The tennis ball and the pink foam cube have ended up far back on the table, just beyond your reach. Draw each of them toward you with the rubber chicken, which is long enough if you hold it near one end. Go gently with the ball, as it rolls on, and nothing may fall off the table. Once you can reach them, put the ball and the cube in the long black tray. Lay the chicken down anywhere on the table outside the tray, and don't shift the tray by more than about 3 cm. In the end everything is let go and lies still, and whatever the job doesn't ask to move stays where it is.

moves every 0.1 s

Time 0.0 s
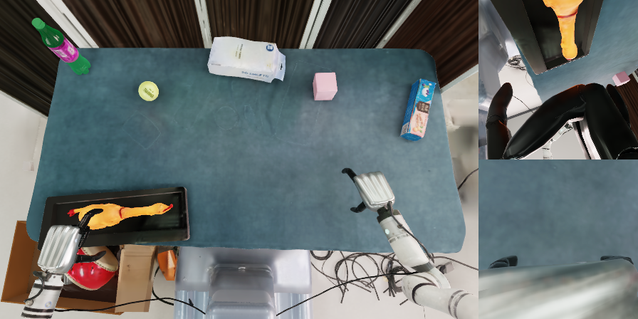C576 R580709276455589504482486597105e609615203 L404685247570567524502466594104e376603180

R485496499499499500500 L497492503499501500500
R471492499498498501500 L494483506498503499500
R462489500498498503500 L492479508497503500500
R477493501 L495487505498502501500
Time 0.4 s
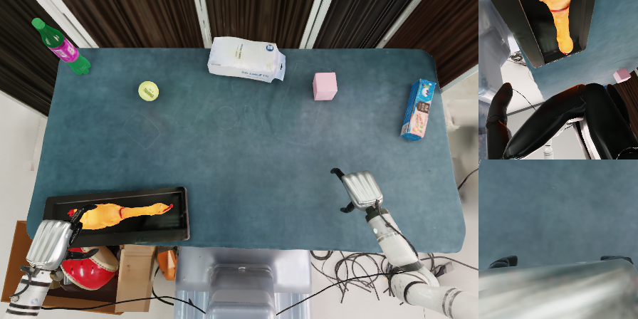C576 R570707276455589501479488597105e608613206 L402679250571567520504468595104e377596182

R476493500498499502493 L495488505498502500500
R470491500498499501493 L493485506497503499500
R462488500498498502500 L491481509498504500500
R476492500 L494489505499503501500
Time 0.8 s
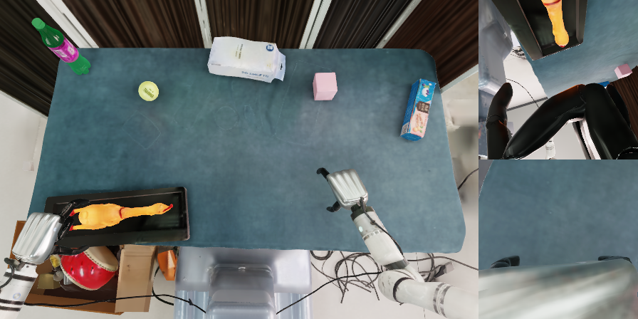C576 R558704276453588498478491597100e606611210 L399673253573566515507471596104e379588184

R476493500499499502500 L494490505498502501500
R470492499498498501500 L492488507497502500500
R460489499498497502500 L489485510498503501500
R474492500 L493492506498503500500
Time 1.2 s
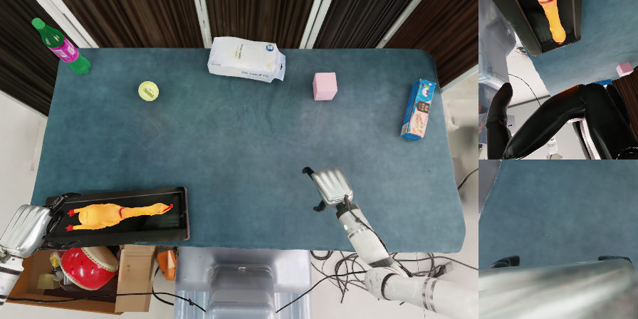C576 R547701276453588495476493597100e602610215 L396668256574566511509474596104e381584186

R474494499499499502493 L493493507498503501500
R469494498498499501493 L491492508497503500500
R460491497497498502500 L489489511498503500500
R475494499 L493494506
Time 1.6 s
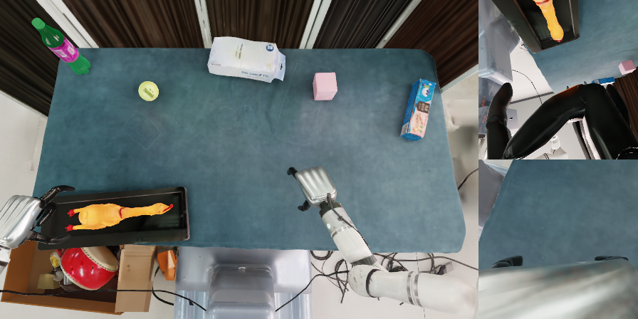C576 R536699276452587491474495596093e596609221 L393664259575566506512477597104e382581188

R475495498499498502500 L493493506499502501500
R469496497498498501500 L490491509497503500500
R460494496498497502500 L488489512498503501500
R475496497 L493495506
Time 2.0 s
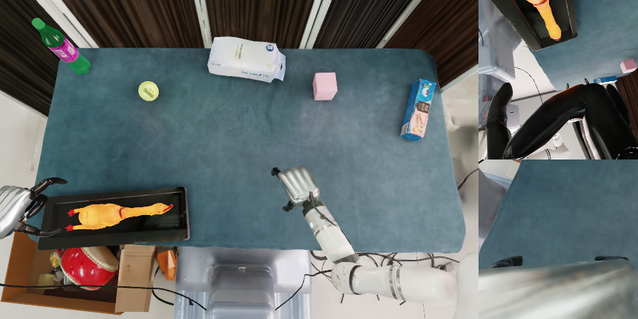C576 R524697275450586488472497596093e589609226 L389661263575566502515480597104e383581190

R476498496498499501494 L493495506498502500500
R470499496497499501494 L491492508497503499500
R460497495498497502500 L490490511498504500500
R476499497 L495495506498503500500
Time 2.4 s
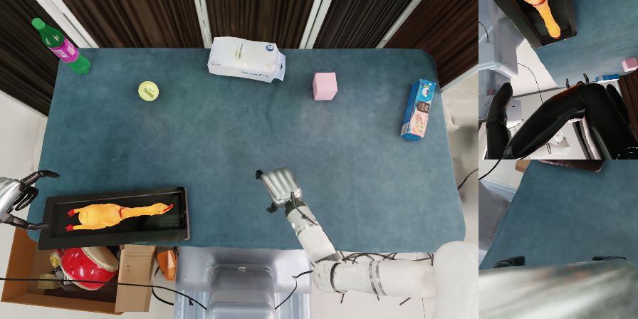C576 R513697273450585485470500595087e583610230 L386658266576565498517483597104e383581192

R476499497498498501500 L499499502
R470500496498499501500
R461498494498497502500
R475500496
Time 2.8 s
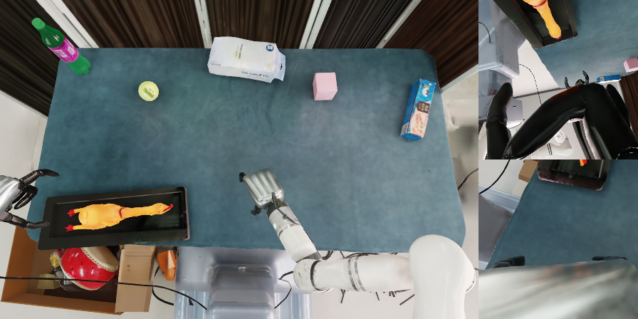C576 R501697272449584480467502594087e573611234 L385657267576565496519484597104e383582193

R476499497498499501493
R470500495498499501493
R461499494498497502500
R476500497
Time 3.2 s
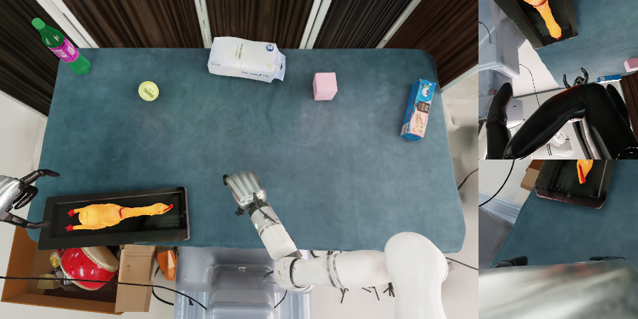C576 R489697270448582477465504593081e564612236 L386658267576565496519484597104e383582193

R476499496498499501500
R469500495498499501500
R461499493498497502500
R476500496
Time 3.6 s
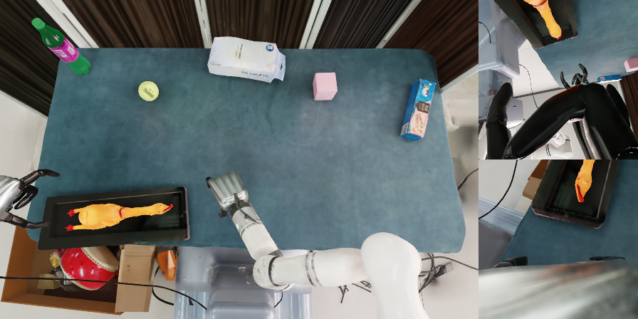C576 R478697269447581474463506593081e556613237 L386658267576565496519484597104e383582193

R476499496498499501494
R469500495497498501494
R461499492497497501500
R476500496
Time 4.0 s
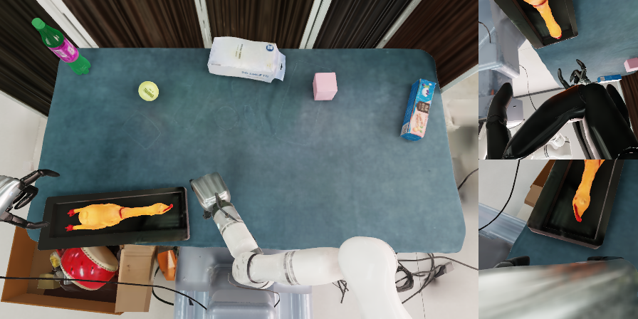C576 R466697267447579470460509591075e546613236 L386658267576565496519484597104e383582193

R475500496498499501500
R470502496498498501500
R462501492498497502500
R463504493498498502495
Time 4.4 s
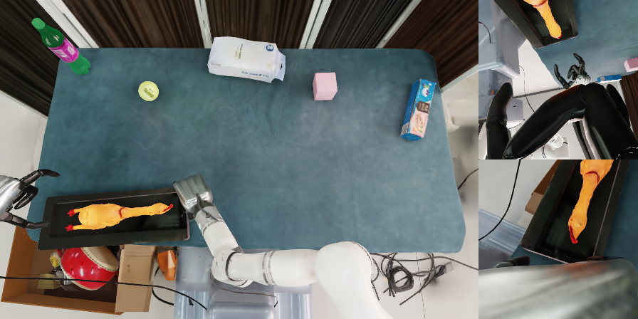C576 R453698266447578466458510590074e537614234 L386658267576565496519484597104e383582193

R466505494498499501495
R472506495
R483503497
R487503498
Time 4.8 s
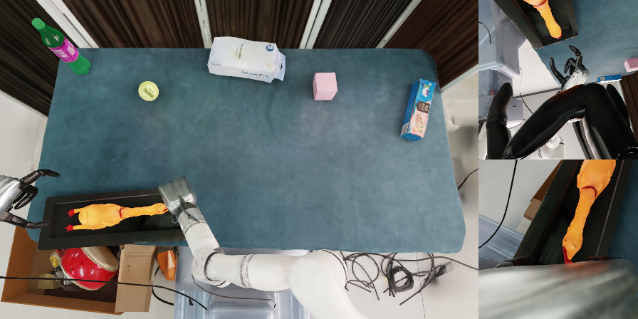C576 R444700265447577465457511590070e529616231 L386658267576565496519484597104e383582193

R486503499499499501500
R486504496
R489503498
R491503498e487497494
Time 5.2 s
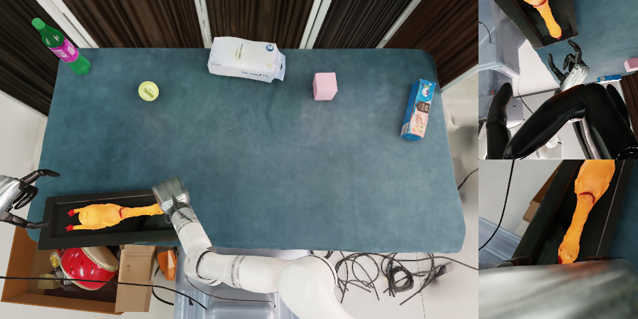C576 R439701264446576464457512589070e525618228 L386658267576565496519484597104e383582193

R492502498e488495494
R495502499
R495502499
R494503499
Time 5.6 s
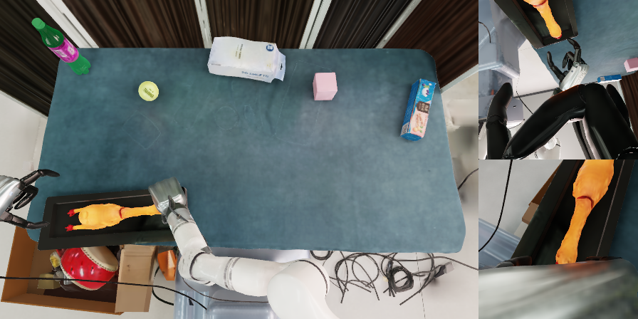C576 R437701264446576464456512589070e521617227 L386658267576565496519484597104e383582193

R494502498
R496501498
R498500499
hold
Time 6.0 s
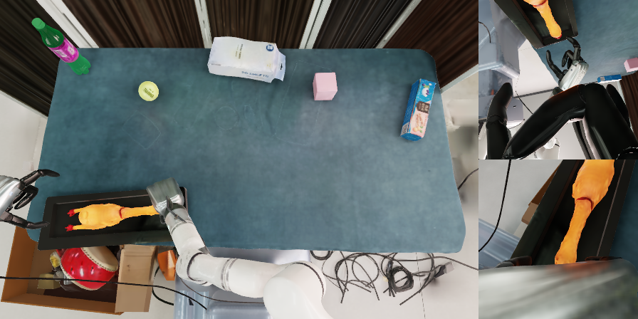C576 R436702264447576464456512589070e520618226 L386658267576565496519484597104e383582193

hold
hold
R496509499499500500494
R495517499499500500494
R496516497
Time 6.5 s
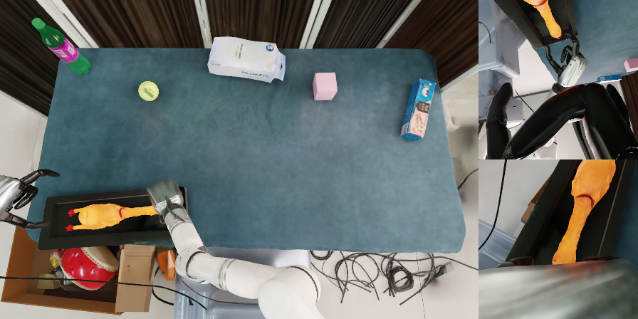C576 R434706264446576463456513589065e518621224 L386658267576565496519484597104e383582193

R497512499
R497511500
R497511499
R498509498
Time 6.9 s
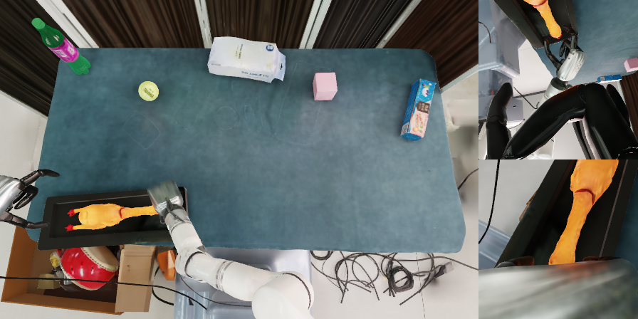C576 R433710264446576463456513589065e516624221 L386658267576565496519484597104e383582193

R499506499e494499496
R499505500500499500493e494498496
R500505501501499500493
R500506500
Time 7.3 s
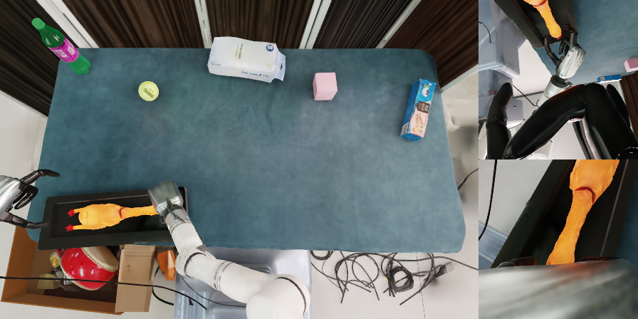C576 R433712264446575463456512589058e514625219 L386658267576565496519484597104e383582193

R500507499
R500505500
R500503500500499499460
R501501499500499499460
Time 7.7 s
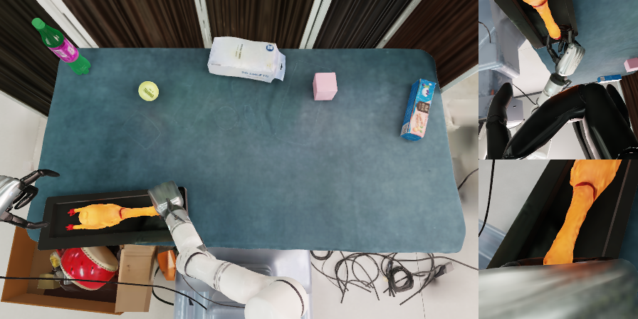C576 R433714264447576463456513589026e514626218 L386658267576565496519484597104e383582193

R500500500500500500474
R500500500500500500479
R501500501500500500479
R501501500500500500479
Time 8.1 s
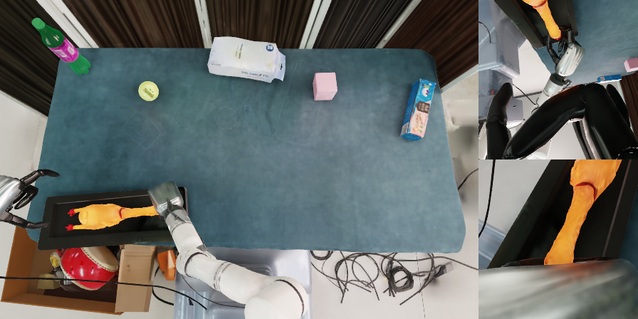C576 R433714264446576463456512589024e514626218 L386658267576565496519484597104e383582193

hold
hold
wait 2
R500489500500500502490
R500477500500500504490
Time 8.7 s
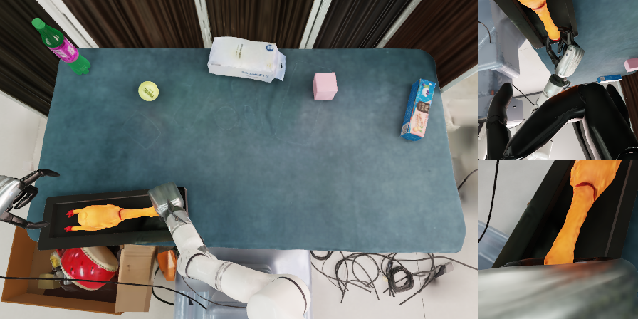C576 R433711263445574462455512589024e516624220 L386658267576565496519484597104e383582193

R504469506500500505490
R508468508500500505490
R512467509500500505490
R513467509500500505490
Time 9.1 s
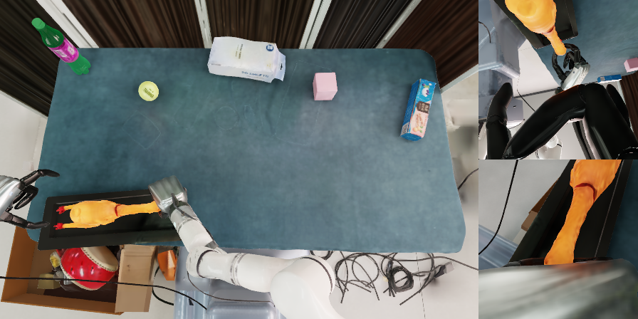C576 R437699265440570462455509589024e524616228 L386658267576565496519484597104e383582193

R508479507e511482509
R501492502e500491502
R499500498
hold
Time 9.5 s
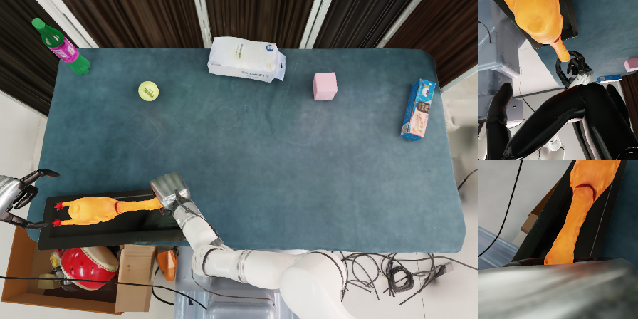C576 R438695267439569462455508589024e527612231 L386658267576565496519484597104e383582193

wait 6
R514499502500504500490
R529499504500507500490
R537499508501508500490
R525499506501506499490
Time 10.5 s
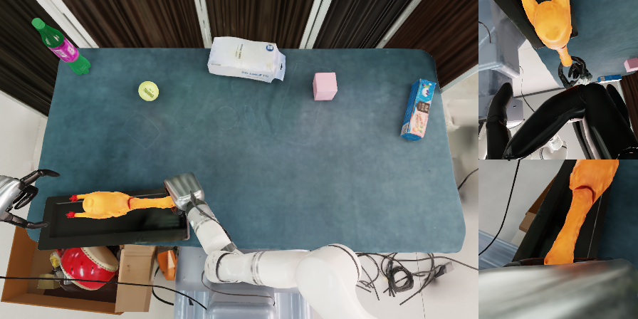C576 R448695268436570468462508592024e533611233 L386658267576565496519484597104e383582193

R525499505500506499490
R532499505500507500490
R539500508501509500490
R525500505501505500490
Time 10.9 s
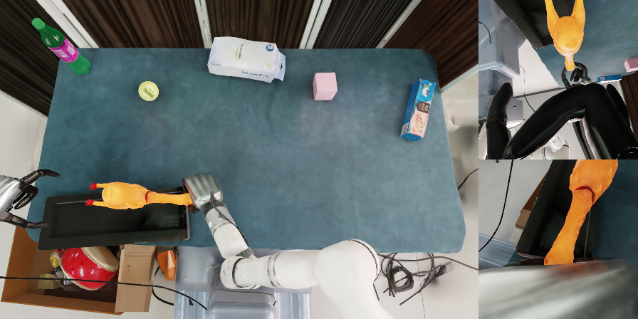C576 R460695269433570475471507596024e539610235 L386658267576565496519484597104e383582193

R524499504500505500490
R531498505500507500490
R539499508501509499490
R525499505501506500490
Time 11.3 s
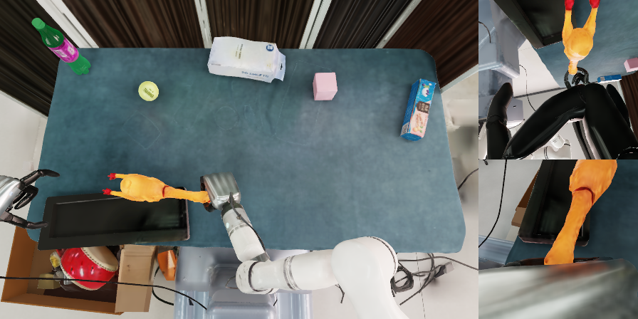C576 R471694271431570481481507598024e546609237 L386658267576565496519484597104e383582193

R525500505500506500490
R531499505500507500490
R539499507501509499490
R525499504501505500490
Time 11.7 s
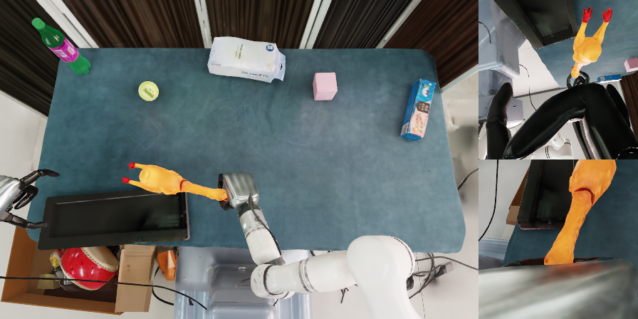C576 R483694272429570488490507599024e552609237 L386658267576565496519484597104e383582193

R525500504500505500490
R532499505500507500490
R539500507501509499490
R525499504501505500490
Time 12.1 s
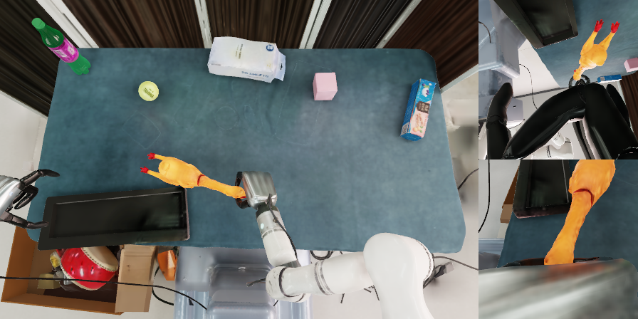C576 R495694273429570495499506600024e559609237 L386658267576565496519484597104e383582193

R525499503500504500490
R532499504500506500490
R539500505500508499490
R525500503500505500490
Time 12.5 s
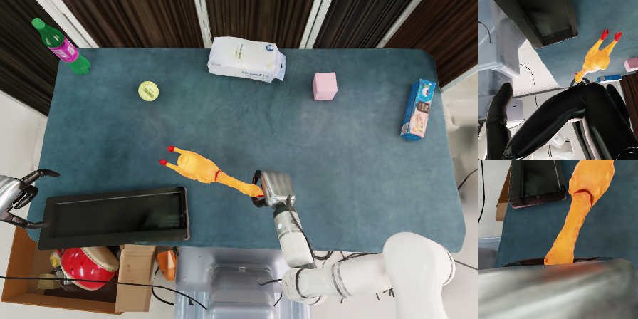C576 R507694274428570501507506600024e566609236 L386658267576565496519484597104e383582193

R525500503501505500490
R532499503501505500490
R539500504500507499490
R526500502500505500490
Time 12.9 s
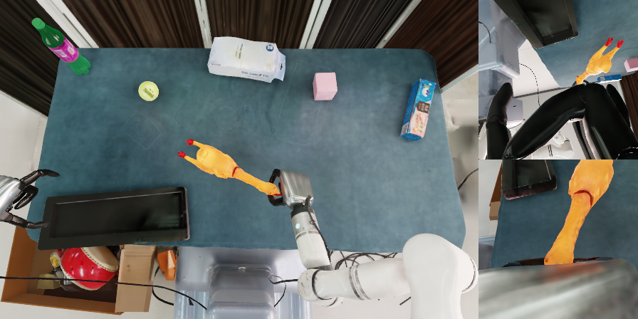C576 R518694275429570506514506599024e573608234 L386658267576565496519484597104e383582193

R525500501500504500490e519501494
R532500502500505500490
R539500504500507500490
R525500502500504500490
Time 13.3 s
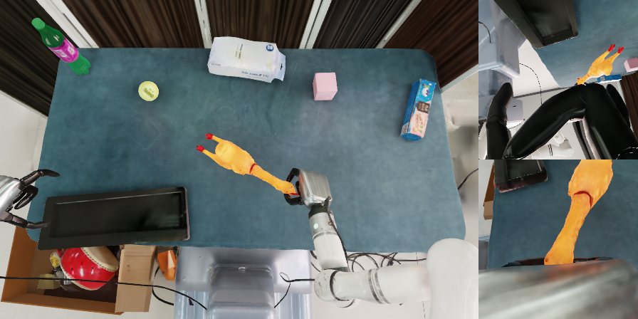C576 R530694276429570512521505598024e581607231 L386658267576565496519484597104e383582193

R525500501500504499490
R531500501501505500490
R539501502501506500490
R526500501500504500490
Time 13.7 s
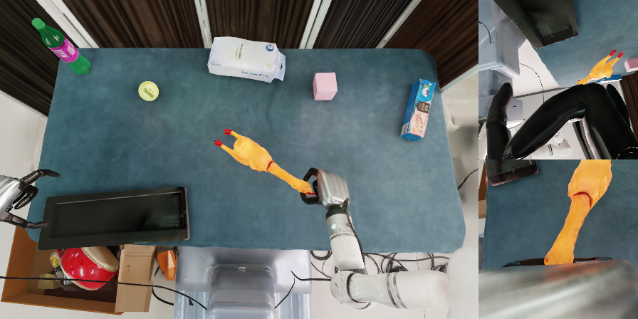C576 R542694277430570517527504596024e587606228 L386658267576565496519484597104e383582193

R525500501500504499490
R531500502500505500490
R539501502500507500490
R527500502500504499490
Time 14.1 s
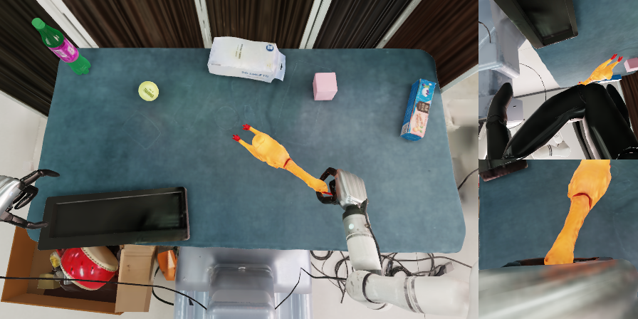C576 R554694277431570521534505594024e593604224 L386658267576565496519484597104e383582193

R526500502500504499490
R532499503500505500490
R540500503500507499490
R527500502501504499490
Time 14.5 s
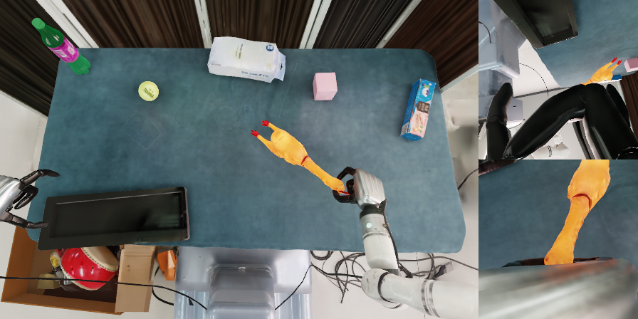C576 R564694278433570525540505592024e597601220 L386658267576565496519484597104e383582193

R526500501501504500490
R532500502500505500490
R541500503500507499490
R526500502500504500490
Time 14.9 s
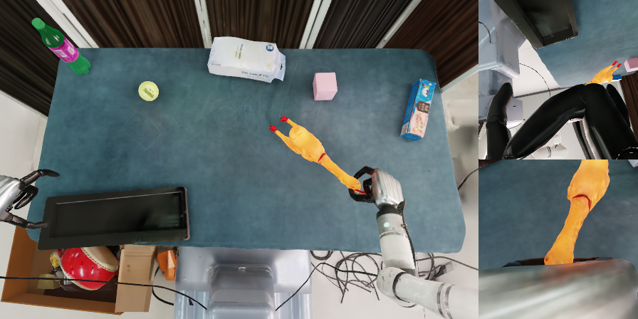C576 R577694278435569531546504589024e601599216 L386658267576565496519484597104e383582193

R526500501500504499490
R532499502500505500490
R541500502501507499490
R527500501500504499490
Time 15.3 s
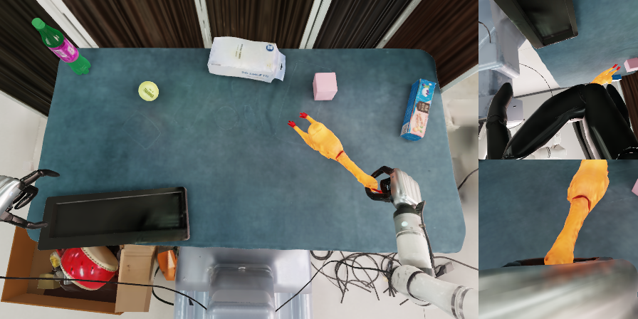C576 R589694279437569535552504585024e604597212 L386658267576565496519484597104e383582193

R525500500500504500490
R532499502501505500490
R541499502500507499490
R527499501500504499490
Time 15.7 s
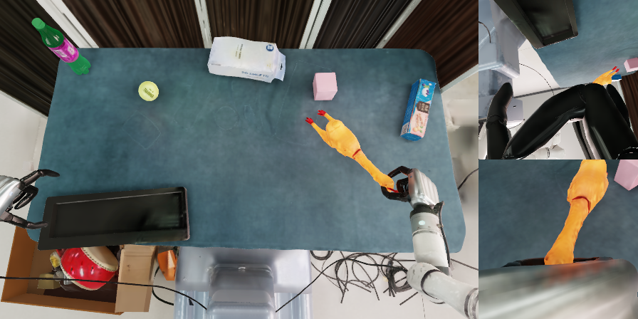C576 R600694279439569539557504582024e606596210 L386658267576565496519484597104e383582193

R526500502500504499490
R532501502500505500490
R540499502501507500490
R526499501500505499490
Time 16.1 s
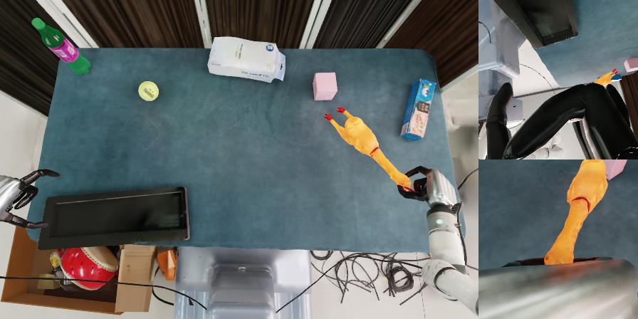C576 R613695280442569544563503578024e608596207 L386658267576565496519484597104e383582193

R523500507500504499490
R528500514501505500490
R526500512501505500490
R515502518500505500490
